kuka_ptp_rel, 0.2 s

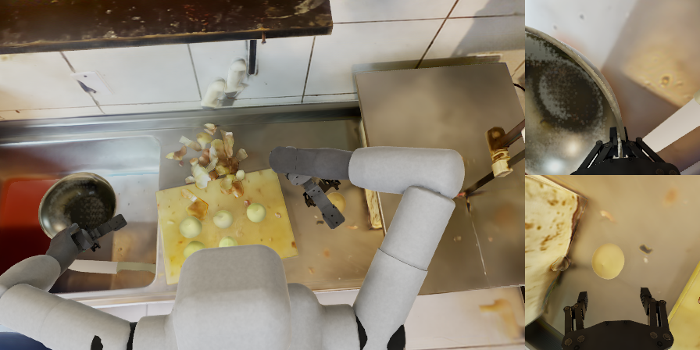R joints 115 26 -136 -103 -13 -48 64, 359 -228 383, -1 -40 -92, -46 82 -35, 70. L joints -53 64 113 -68 -37 17 -7, 349 527 97, 30 17 -94, -82 -46 -34, 4. Camera 12 -29 1476, 36 -2 -93, -6 -100 0

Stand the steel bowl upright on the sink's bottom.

R: PTP_REL {A1 -0.21, A2 -0.11, A3 -0.08, A4 0.03, A5 -0.39, A6 -0.38, A7 0.01}
R: GRIP(72.4)
L: PTP_REL {A1 0.99, A2 -1.30, A3 -0.03, A4 1.86, A5 -0.54, A6 -0.81, A7 0.29}
L: GRIP(0.0)
